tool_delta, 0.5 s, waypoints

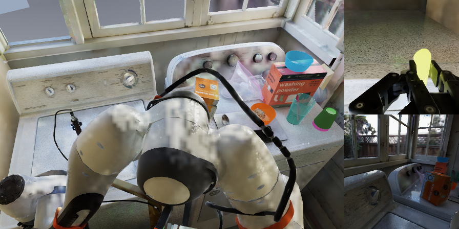R -394 854 287, -10 99 12, -96 -6 -28, 22. Camera 869, 1 73 68, 100 -2 0

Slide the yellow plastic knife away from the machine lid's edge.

R497500498501499500478
